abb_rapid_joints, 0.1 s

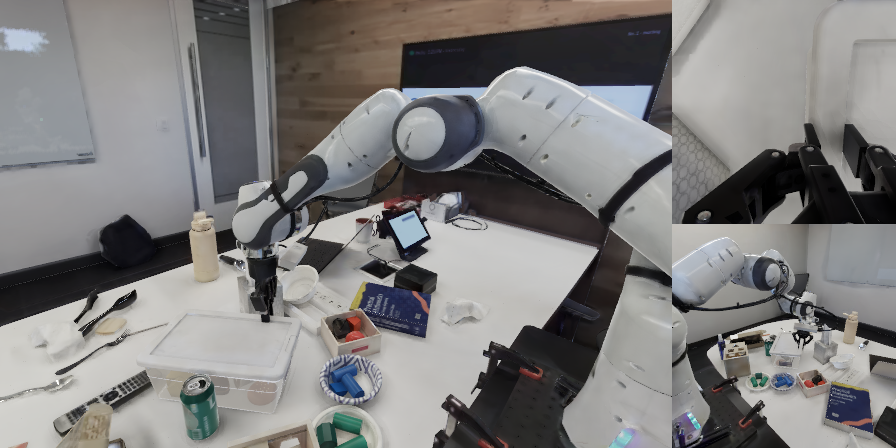R joints 5 62 4 -72 -1 127 -28, 696 114 129, -14 4 -99, -56 82 11, 24. Camera 79 545 657, 63 -70 -35, -74 -68 3
MoveAbsJ [4.9,61.8,4.4,-72.1,-0.9,126.9,-27.8], vmax, fine, tool0;
g_MoveTo 24.0;

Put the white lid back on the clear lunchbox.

MoveAbsJ [4.9,60.8,4.5,-72.8,-0.8,126.4,-27.6], vmax, fine, tool0;
g_MoveTo 44.4;
